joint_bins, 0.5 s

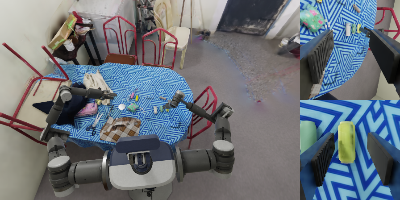R joints -43 65 36 -103 35 97 55, 514 -234 42, 37 -1 -93, 0 -100 1, 40. L joints -132 -59 122 -110 -81 80 -57, 527 195 289, 14 -76 -63, 1 -64 77, 42. Camera -100 -40 1322, 48 -3 -88, -9 -100 -2

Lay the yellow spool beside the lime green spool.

160 129 133 118 156 157 137 140 128 128 128 128 128 128 128 151
